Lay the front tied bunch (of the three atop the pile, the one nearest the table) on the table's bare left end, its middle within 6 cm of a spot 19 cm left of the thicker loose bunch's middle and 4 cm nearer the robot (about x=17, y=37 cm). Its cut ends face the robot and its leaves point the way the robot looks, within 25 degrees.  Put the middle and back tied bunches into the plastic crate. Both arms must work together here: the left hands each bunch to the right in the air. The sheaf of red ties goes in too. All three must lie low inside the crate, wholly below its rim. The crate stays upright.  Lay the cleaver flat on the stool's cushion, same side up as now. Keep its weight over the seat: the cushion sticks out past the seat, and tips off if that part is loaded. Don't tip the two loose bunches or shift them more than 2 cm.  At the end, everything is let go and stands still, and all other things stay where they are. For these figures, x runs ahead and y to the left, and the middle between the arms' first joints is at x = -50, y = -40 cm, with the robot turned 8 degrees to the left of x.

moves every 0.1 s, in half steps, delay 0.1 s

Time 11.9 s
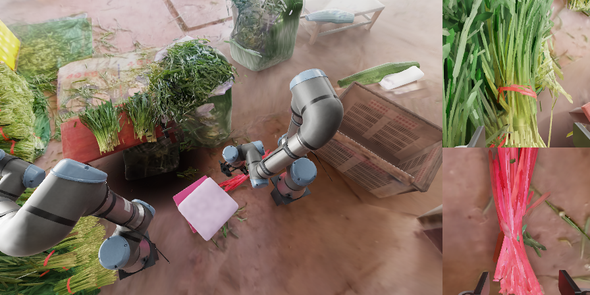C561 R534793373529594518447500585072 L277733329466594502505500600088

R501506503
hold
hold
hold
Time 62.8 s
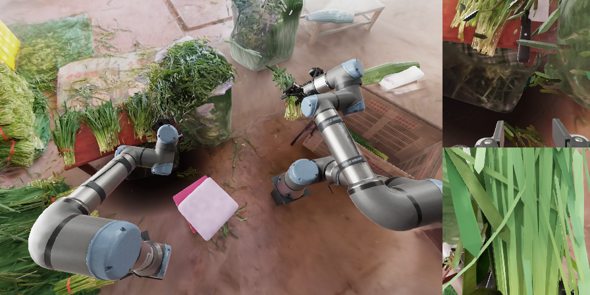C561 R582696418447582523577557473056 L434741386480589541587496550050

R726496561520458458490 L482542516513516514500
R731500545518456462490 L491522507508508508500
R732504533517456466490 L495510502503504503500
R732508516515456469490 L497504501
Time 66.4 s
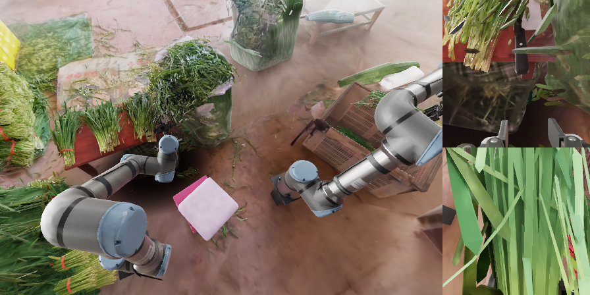C561 R736711395457590505567528569055 L431748391478585548591500542044

R497662501 L432518651445498475500
R498692499 L419520676436498471500
R498710499 L413528685433496468500
R496722498 L411536686433496468500
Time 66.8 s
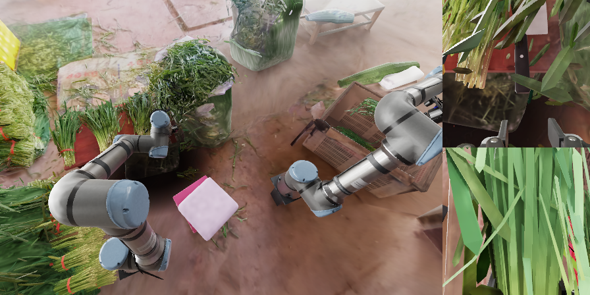C561 R736729395457590505567528569055 L424750407486595529591500542044

R496726498 L422560660444496472500
R496728498 L432582636457498479500
R496728498 L449598600471498486500
R496730498 L463608571482500490500
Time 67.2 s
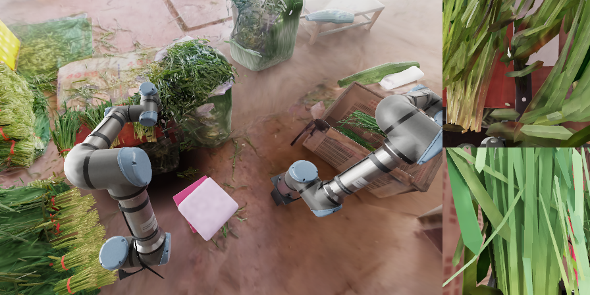C561 R736756395457590505567528569055 L414756428497600506590500543044

R496730498 L475598550491500496500
R496730498 L481586535
R496726498 L486570529
R496722498 L488560523
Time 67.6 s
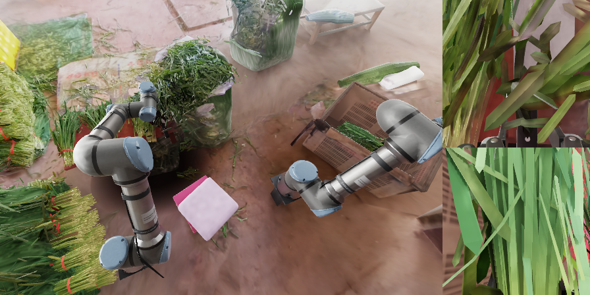C561 R736787395457590505567528569055 L410769435500600500590500543044

R496680498 L491542516
R496642498 L493528510
R496618498 L495518507498500499460
R496606498 L497510503498500499460
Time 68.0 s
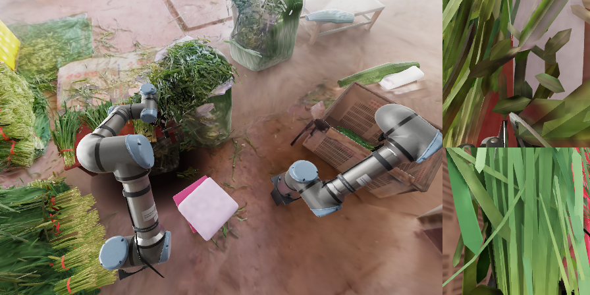C561 R735806395457590505567528569055 L410773437500600500590500543044

R498596499 L499506502498500499460
R498590499
R500578500 L501500498500500500464
R502566501 L501500498500500500474
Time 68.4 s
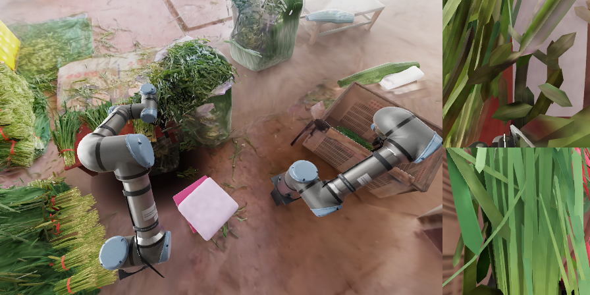C561 R735818395457590505567528569055 L409774438500600500590500543027

R502548501 L501500498500500500474
R502530501 L501498498500500500474
R500516500501500498533
R500508500501500498533
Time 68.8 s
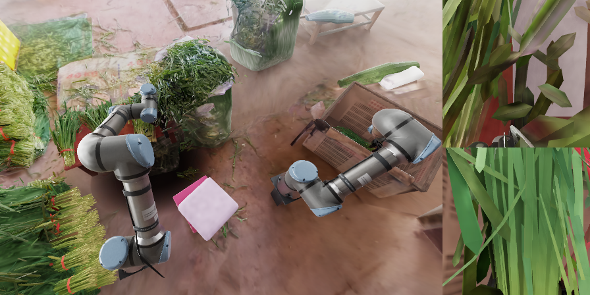C561 R735824395457590505567528569055 L409774438500600500590500543027

R500504500501500498533
R498502499500500500533
R500502500500500500527
R500500500500500500512
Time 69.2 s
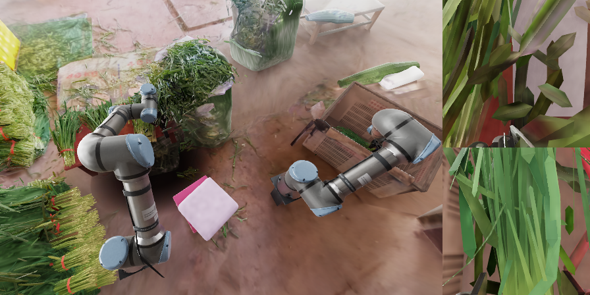C561 R735825395457590506567527569082 L409774438500600500590500543027

hold
hold
hold
hold
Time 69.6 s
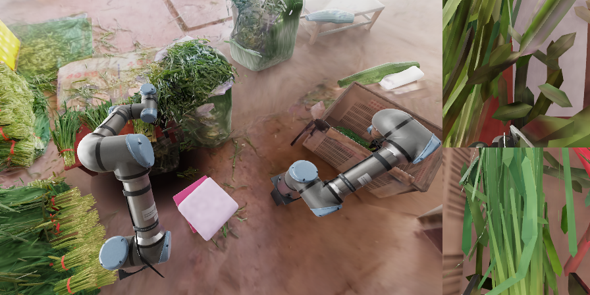C561 R735825395457590506567527569088 L409774438500600500590500543027

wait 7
R503484503 L501482498
R506468507 L501466498
R513420514 L502424496
R520378519 L503384499
R519336521 L503336499
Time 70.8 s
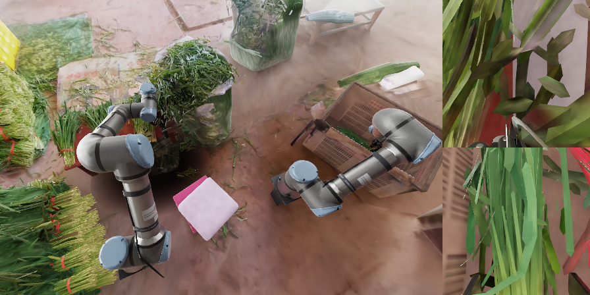C561 R736821395457590506567528569088 L409771437500600499590501543027

R516306520 L503304497
R512288514 L508284486503498499490
R505278509 L515272476
R502272505 L535294432502492501490
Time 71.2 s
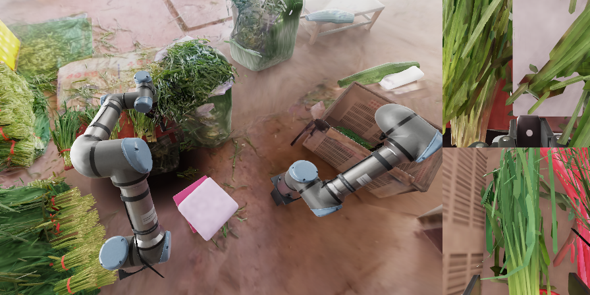C561 R738797397457590506567528569088 L410748436500600499590500544027

R500270504 L553320394502486501490
R499270502 L573370353502480501490
R499270502 L585414323502476501490
R499268502 L593450305502474501490
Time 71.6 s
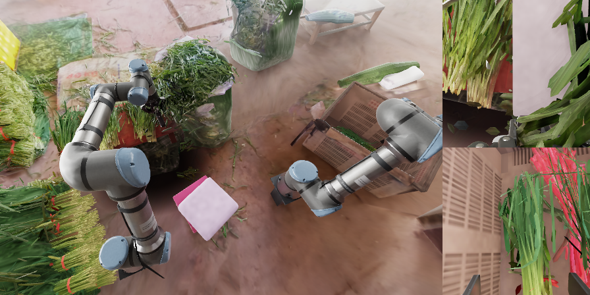C561 R738773397457590506567528569088 L415729425500600499588500548027

R497268501 L599472296502472501490
R497276501 L602486294502466501490
R497282501 L607494293502462501490
R497320501 L610500295502456501490
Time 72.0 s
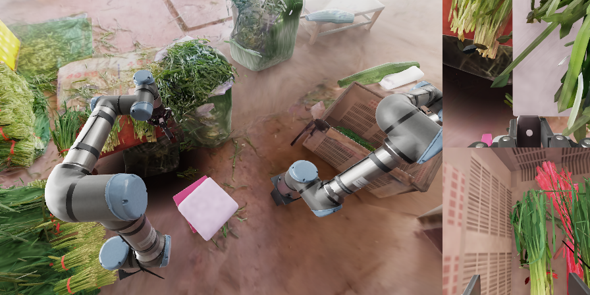C561 R738746398457590506567528569088 L427725401500600499581500558027

R497356501 L614504296502450501490
R497404501 L618510298502444501490
R499442502 L619514301502438501490
R499468502 L623518302502430501490
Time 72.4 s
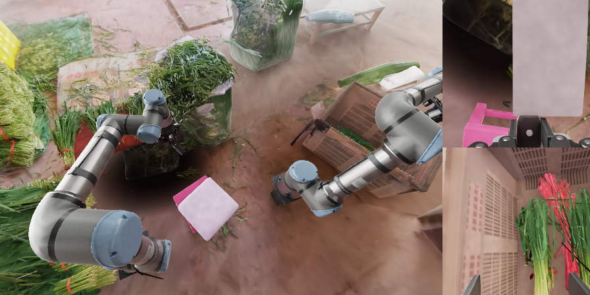C561 R738726397457590506567528569088 L443726374500600499566501575027

R499484502 L625522305502426501490
R499490502 L629526307502420501490
R499494502 L631528308502418501490
R499496502 L630528310502416501490
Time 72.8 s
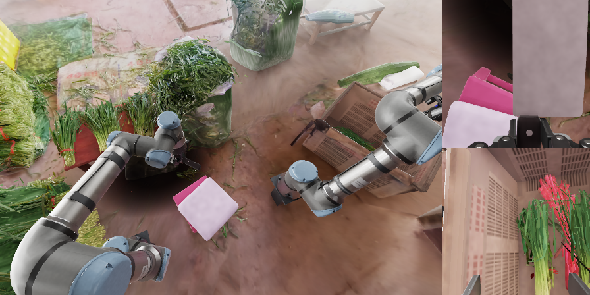C561 R738725397457590506567528569088 L456729353500600499543501590027

L630530310502414501490
L626528314503416499490
L624528320503418499490
L602522350503434499490
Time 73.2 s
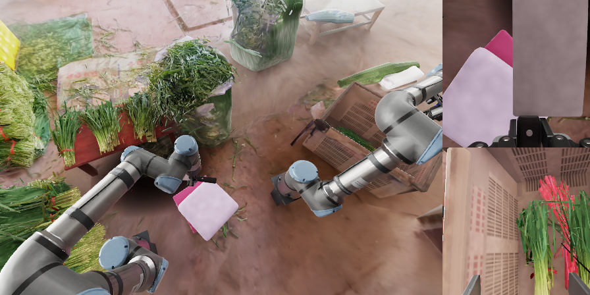C561 R738724398457590506567527569088 L472733331500600499509501600027

L583518381503446499490
L553510420500464500490
L533504453500478500490
L517500475500488500490
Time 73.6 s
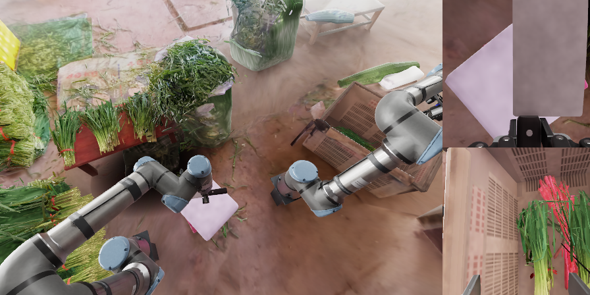C561 R738724398458590506567527569088 L483735315500600500485500599027

L509500489
L504500495
hold
hold
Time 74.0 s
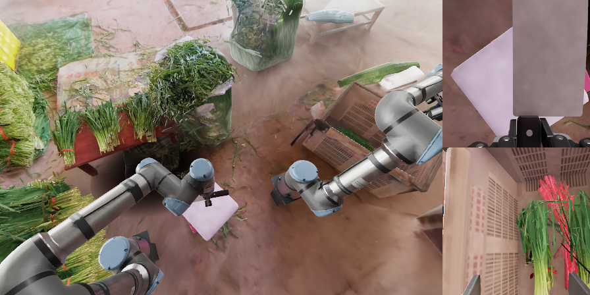C561 R738724398457590506567527569088 L484736313500600499481501598027

hold
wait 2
L504512502
L507526503
L518564503
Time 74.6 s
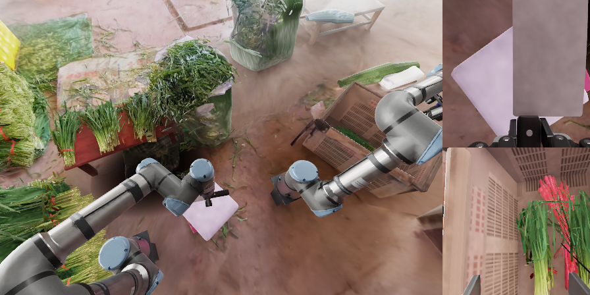C561 R738724398457590506567527569088 L485736313500600500481500598027

L528596505
L536624507
L541640506
L547648507
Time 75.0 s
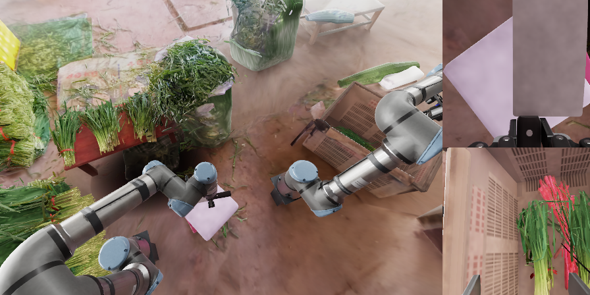C561 R738724398457590506567527569088 L488746314500600500481500598027

L553652507
L549642508
L545632506
L533612503
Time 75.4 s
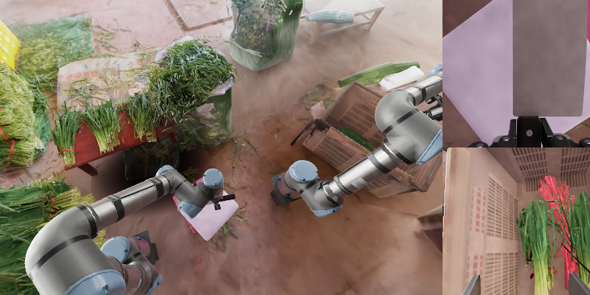C561 R738724398457590506567527569088 L494763315500600500481500598027

L525594502
L517576501
L511562500
L506544500
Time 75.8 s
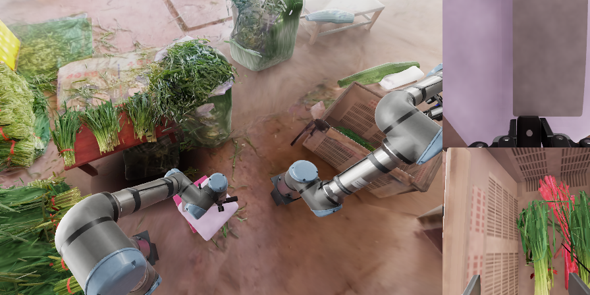C561 R738724398457590506567527569088 L498775315500600500481500598027

L503528499
L501518498500500500526
L500510500500500500526
L498506499500500500526
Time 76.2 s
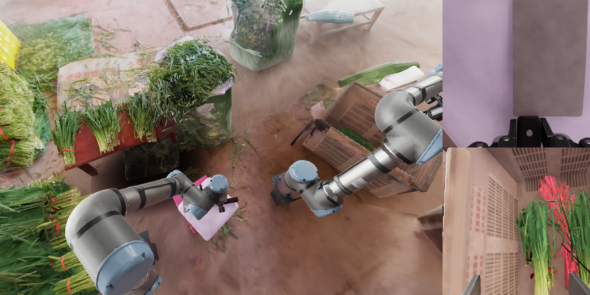C561 R738724398457590506567527569088 L498779316500600500481500598027

L498504499500500500526
L498502499500500500526
L498502499500500500511
hold
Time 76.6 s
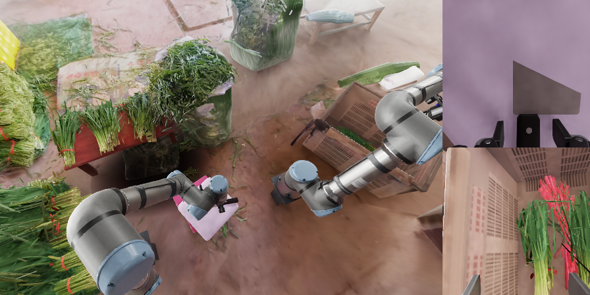C561 R738724398457590506567527569088 L498779315500600500481500598053

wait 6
L504484500
L508470501
L510436502
L512406503
L510366502
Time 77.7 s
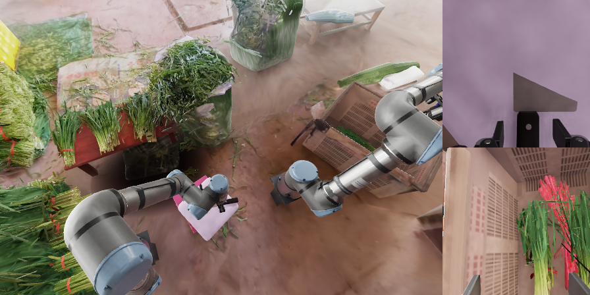C561 R738724398457590506567527569088 L499776316500600500481500598053

L506334500
L504316500
L503308499
L501336498
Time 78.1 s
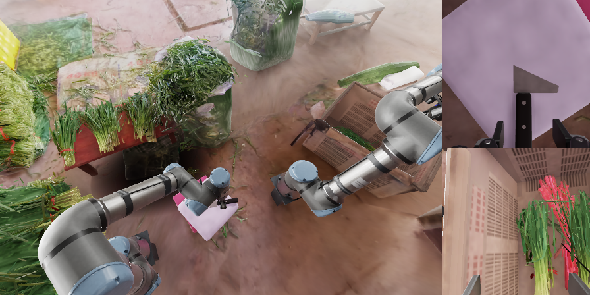C561 R738724398457590506567527569088 L500759316500600500481500598053

L499368497
L499412497
L501446498
L501470498
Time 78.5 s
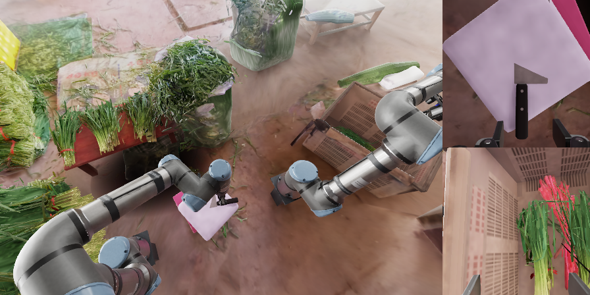C561 R738724398457590506567527569088 L500742316500600500481500598053

L501484498
L501490498
L500494500
L500496500
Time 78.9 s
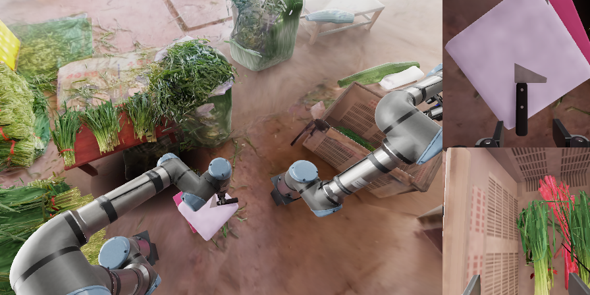C561 R738724398457590506567527569088 L500740316500600500481500598053

hold
hold
hold
hold
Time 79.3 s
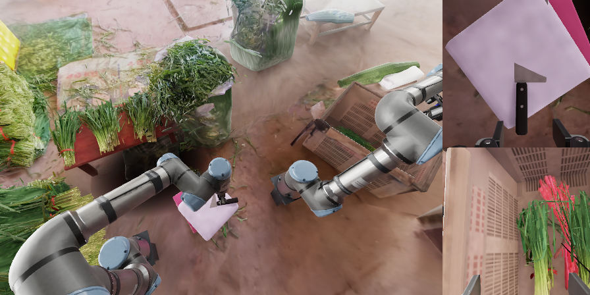C561 R738724398457590506567527569088 L500739316500600500481500598053

hold
hold
hold
hold
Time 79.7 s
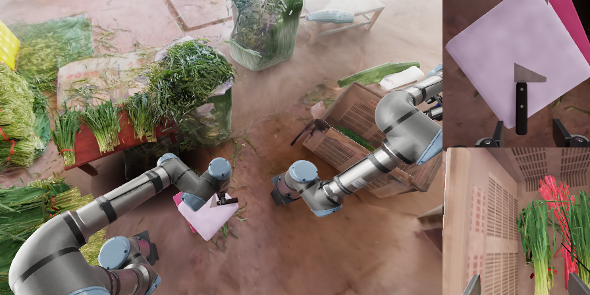C561 R738724398457590506567527569088 L500739316500600500481500598053

hold
hold
hold
hold
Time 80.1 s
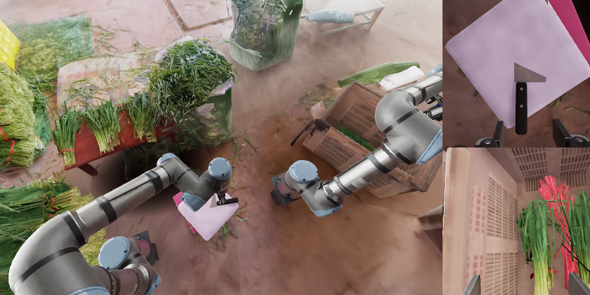C561 R738724398457590506567527569088 L500739316500600500481500598053

hold
hold
hold
hold
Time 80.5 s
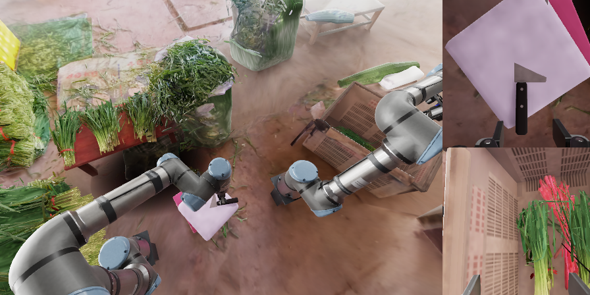C561 R738724398457590506567527569088 L500739316500600500481500598053

done
